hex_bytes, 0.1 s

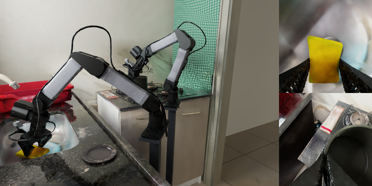R -71 212 1293, -54 78 32, 54 2 84, 9. L -458 432 730, -33 94 12, 32 -1 95, 70. Camera 348, 0 23 97, 100 0 0

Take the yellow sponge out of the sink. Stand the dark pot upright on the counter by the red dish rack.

7F066481388C7B576FFFF82586D69F8118247FA697
